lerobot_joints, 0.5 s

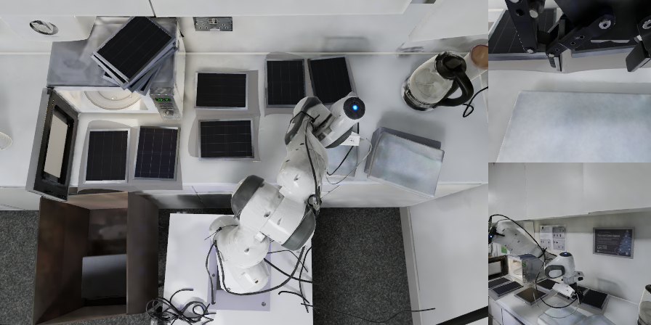R joints -56 8 21 -124 10 143 -43, 505 -329 82, 25 0 -97, 0 -100 0, 88. Camera -14 3 1410, 25 -1 -97, 3 -100 2
{"j1.pos": -55.5, "j2.pos": 8.4, "j3.pos": 20.7, "j4.pos": -124.3, "j5.pos": 10.3, "j6.pos": 143.1, "j7.pos": -42.9, "grip.pos": 100}

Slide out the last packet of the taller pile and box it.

{"j1.pos": -54.9, "j2.pos": 16.5, "j3.pos": 20.4, "j4.pos": -125.0, "j5.pos": 7.5, "j6.pos": 152.6, "j7.pos": -40.9, "grip.pos": 100}
